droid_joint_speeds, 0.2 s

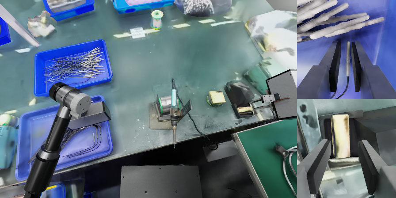R joints 127 -55 -110 -94 53 108 -69, 455 -376 92, 10 17 -98, 99 3 10, 25. L joints -95 -93 117 -109 -4 120 -44, 388 301 15, -10 -2 -99, 27 -96 0, 10. Camera 257 79 638, 39 -1 -92, -1 -100 0

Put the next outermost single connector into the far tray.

[0.00, 0.00, 0.00, 0.00, 0.00, 0.00, 0.00, 0.71, 0.00, -0.01, -0.01, -0.01, 0.02, 0.02, -0.01, 1.00]
